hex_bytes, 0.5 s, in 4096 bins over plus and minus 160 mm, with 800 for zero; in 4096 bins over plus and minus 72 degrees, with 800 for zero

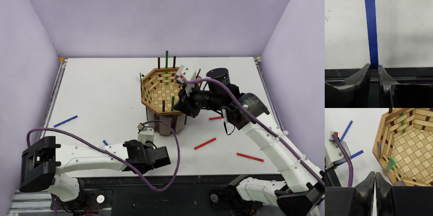R 50 609 407, -79 47 38, 44 2 90, 0. L -69 840 300, -3 82 56, 100 6 -3, 10. Camera 927, 1 84 55, 100 -1 0

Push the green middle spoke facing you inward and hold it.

7EF80D8087F47F9806FFFA855935B179C9BEB16FFF
